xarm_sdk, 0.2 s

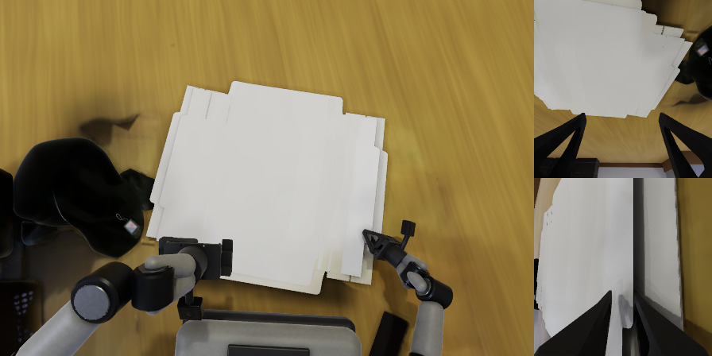R 441 -311 36, 59 50 -64, -9 -74 -66, 26. L 394 145 350, 28 -1 -96, 0 100 -1, 89. Camera 417 14 970, 20 1 -98, 4 -100 0
right.set_servo_cartesian([440.9, -311.0, 35.9, -133.9, -23.4, -29.2])
right.set_gripper_position(245)
left.set_servo_cartesian([393.8, 145.1, 349.9, -179.6, 16.1, 179.9])
left.set_gripper_position(845)

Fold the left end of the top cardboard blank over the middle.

right.set_servo_cartesian([441.4, -311.5, 36.6, -133.8, -23.8, -29.2])
right.set_gripper_position(255)
left.set_servo_cartesian([393.8, 146.1, 347.9, -179.6, 16.1, 179.8])
